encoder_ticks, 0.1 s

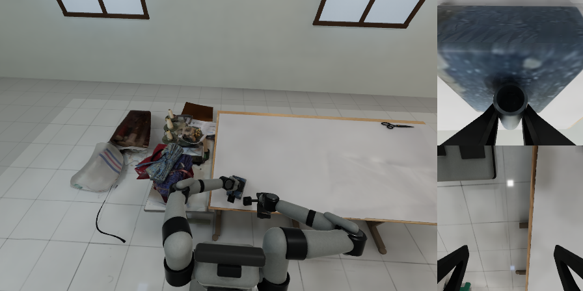R joints -54 73 -74 -141 -7 59 -58, 299 -207 246, -1 -2 -100, 100 -8 0, 89. L joints -63 11 -86 -75 -74 -17 -41, 495 -84 164, 50 -16 -85, 32 95 1, 23. Camera -91 33 1250, 65 1 -76, 2 -100 1
1430,2883,1201,449,1974,2719,1390,89,1336,2179,1066,1195,1209,1856,1582,23

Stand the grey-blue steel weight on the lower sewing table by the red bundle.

1430,2883,1201,449,1974,2719,1390,89,1327,2179,1074,1193,1217,1848,1578,0
